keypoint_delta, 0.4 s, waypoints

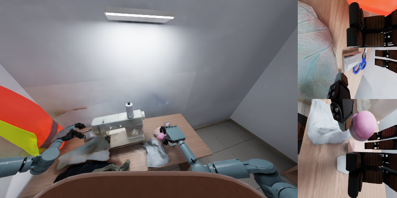R 112 604 369, -27 96 -5, -13 -9 -99, 58, tips -70 -69 111, -90 -145 119, -62 -146 116, -14 -82 62, 5 -92 52. L -560 618 415, 36 93 8, -63 18 76, 98, tips -77 62 115, -98 172 112, -73 184 109, -12 82 59, 8 92 54. Base. Camera 711, 0 55 84, 100 1 0

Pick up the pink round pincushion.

R482501490496498496496498504t500499500i499499500m500500500l500500500 L501500499497500504502500497t500501499i501499500m500499500l500500499 B500500500
